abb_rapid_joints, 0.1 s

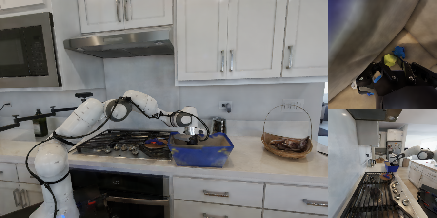R joints -2 45 -7 -73 -6 114 -4, 721 -118 19, -9 -17 -98, 1 99 -17, 48. Camera 51 -812 519, 54 82 -17, 83 -55 -3
MoveAbsJ [-1.7,44.6,-6.6,-72.6,-6.2,113.8,-4.0], vmax, fine, tool0;
g_MoveTo 47.8;

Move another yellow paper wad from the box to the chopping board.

MoveAbsJ [-1.2,44.9,-7.0,-72.6,-6.9,114.4,-3.2], vmax, fine, tool0;
g_MoveTo 43.9;
